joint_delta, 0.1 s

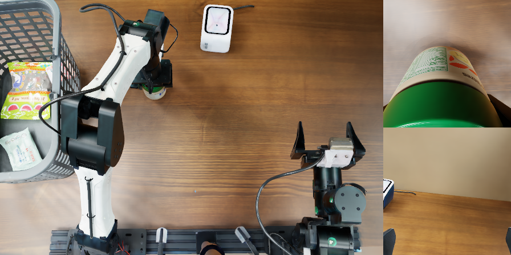R joints -4 0 0 0 0 -9, 244 -272 200, 100 -8 1, -8 -98 17, 101. L joints -16 128 106 -69 -2 -16, 419 135 68, 1 2 -100, -3 -100 -2, 68. Camera 30 29 904, 30 0 -95, -2 -100 -1

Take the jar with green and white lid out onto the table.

L500515495500509501495
